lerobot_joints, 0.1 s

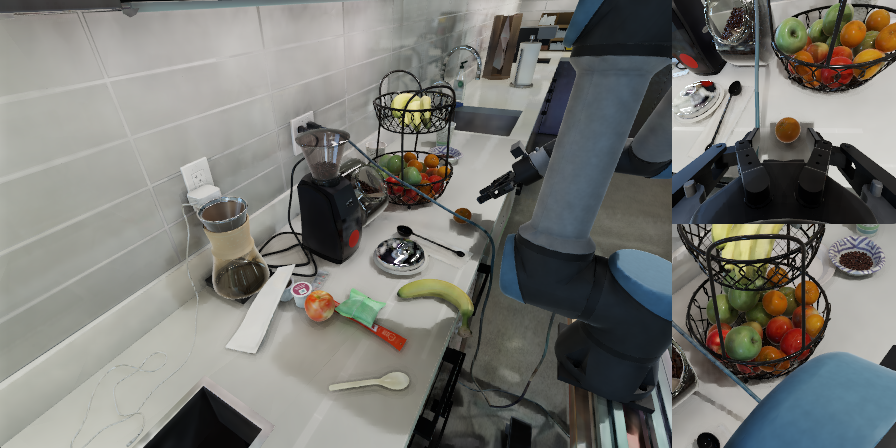R joints -273 -79 128 -126 -44 -97, 410 289 104, -13 72 -68, 99 3 -16, 61. Camera -560 225 603, 71 43 -55, 49 -87 -5
{"j1.pos": -273.0, "j2.pos": -78.6, "j3.pos": 128.0, "j4.pos": -125.7, "j5.pos": -44.2, "j6.pos": -96.6, "grip.pos": 72}

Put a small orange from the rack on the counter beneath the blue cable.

{"j1.pos": -274.0, "j2.pos": -80.4, "j3.pos": 127.1, "j4.pos": -122.2, "j5.pos": -44.6, "j6.pos": -98.1, "grip.pos": 72}
